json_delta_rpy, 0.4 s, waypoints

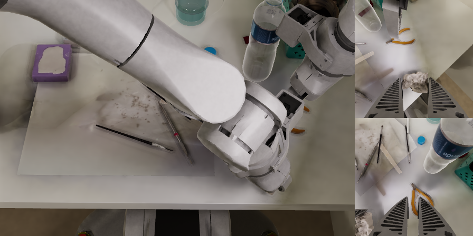R 521 -202 67, 18 19 -97, 70 -71 -1, 25. L 381 -152 51, 28 -24 -93, -64 -77 0, 67. Camera 12 -2 792, 55 1 -84, 1 -100 0

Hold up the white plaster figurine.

{"right": {"position": {"x": 0.1, "y": 0.0, "z": 0.0}, "rotation": {"roll": -0.2, "pitch": 0.1, "yaw": 0.0}, "grip": 0.22}, "left": {"position": {"x": -2.0, "y": 2.0, "z": 16.0}, "rotation": {"roll": -0.2, "pitch": -0.2, "yaw": 0.9}, "grip": 0.49}}
